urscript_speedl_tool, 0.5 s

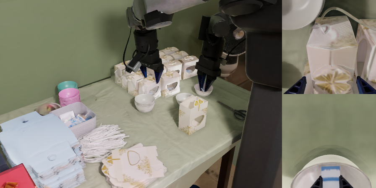R 274 683 1192, -7 100 -5, 63 1 -77, 21. L 42 616 1163, 9 99 10, -73 0 69, 63. Camera 707, 0 51 86, 100 0 0

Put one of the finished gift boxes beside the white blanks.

speedl(in_tool([-0.002, 0.000, 0.000, 0.00, 0.00, 0.00]), a=5) # right
rq_move(211) # right
speedl(in_tool([0.000, -0.006, 0.031, 0.00, 0.00, 0.00]), a=5) # left
rq_move(98) # left
